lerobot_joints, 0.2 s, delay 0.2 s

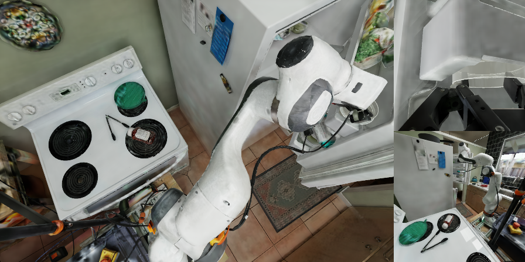R joints -13 8 26 -64 -47 109 52, -23 -700 601, -52 -64 -56, 77 -64 1, 51. Camera 50 -181 1073, 28 -20 -94, -59 -81 0
{"j1.pos": -12.5, "j2.pos": 7.6, "j3.pos": 26.2, "j4.pos": -63.6, "j5.pos": -47.1, "j6.pos": 108.6, "j7.pos": 51.9, "grip.pos": 58}

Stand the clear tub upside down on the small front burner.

{"j1.pos": -7.5, "j2.pos": 11.1, "j3.pos": 26.7, "j4.pos": -55.1, "j5.pos": -58.1, "j6.pos": 106.4, "j7.pos": 52.8, "grip.pos": 100}
